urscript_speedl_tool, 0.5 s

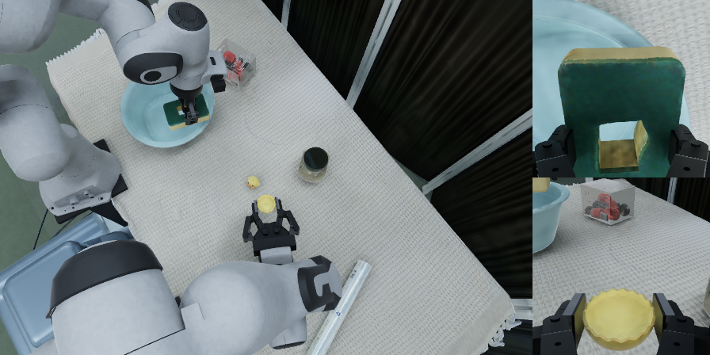R 6 924 209, -13 35 93, 99 0 14, 44. L -203 892 455, -19 98 -7, 32 -1 -95, 54. Camera 1039, 1 96 29, 100 -1 0

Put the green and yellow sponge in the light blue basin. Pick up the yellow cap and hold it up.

speedl(in_tool([0.038, -0.010, 0.065, 0.08, 0.00, -0.02]), a=5) # right
rq_move(243) # right
speedl(in_tool([-0.050, -0.108, 0.039, 0.00, 0.01, 0.06]), a=5) # left
rq_move(212) # left
